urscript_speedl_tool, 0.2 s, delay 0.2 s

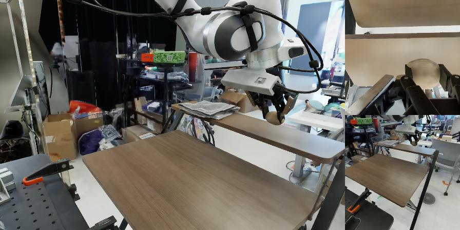R 281 191 600, 34 91 25, -58 0 81, 41. Camera 384, 0 30 96, 100 0 0

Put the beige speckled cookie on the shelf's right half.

speedl(in_tool([0.024, -0.003, 0.041, 0.00, -0.02, 0.00]), a=5)
rq_move(48)
